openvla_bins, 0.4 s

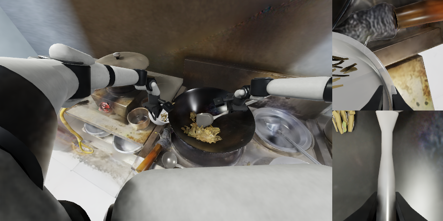R 344 3 669, 5 54 84, -3 -84 54, 16. L -56 40 651, 1 90 44, -65 34 -68, 7. Base. Camera 678, -3 -68 -73

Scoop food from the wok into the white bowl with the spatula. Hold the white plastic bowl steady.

133 141 136 124 114 151 0 128 128 128 128 128 128 0 128 128 128
